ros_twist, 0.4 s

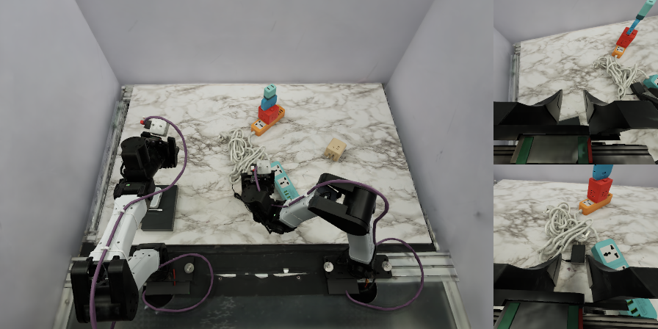R 299 3 59, 97 8 -22, 8 -100 0, 54. L 339 276 183, 91 -22 -34, -24 -97 0, 45. Camera -168 41 960, 49 -1 -87, -1 -100 0

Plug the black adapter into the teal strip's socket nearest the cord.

right_twist: {linear: {x: 0.000, y: 0.000, z: -0.002}, angular: {x: 0.00, y: 0.00, z: -0.01}}
right_gripper: {position: 0.054}
left_twist: {linear: {x: 0.000, y: 0.000, z: 0.000}, angular: {x: 0.00, y: 0.00, z: 0.00}}
left_gripper: {position: 0.045}
